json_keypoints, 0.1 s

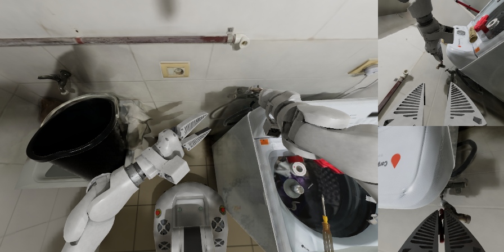R 838 -304 124, 71 -30 -64, 26 95 -16, 10. L 699 -40 153, 62 -77 -17, -52 -23 -82, 56. Camera 532 23 560, 36 -2 -93, -3 -100 1
{"right": {"points": [753.2, -268.1, 200.2, 834.5, -318.5, 126.1, 842.3, -289.9, 121.3]}, "left": {"points": [625.0, 52.2, 173.5, 679.1, -48.7, 121.3, 718.7, -31.2, 184.0]}}

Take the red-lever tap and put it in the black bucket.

{"right": {"points": [758.6, -270.1, 201.3, 839.9, -317.7, 126.3, 845.1, -298.7, 122.5]}, "left": {"points": [627.8, 48.2, 172.3, 681.6, -52.8, 119.4, 721.9, -34.9, 183.5]}}
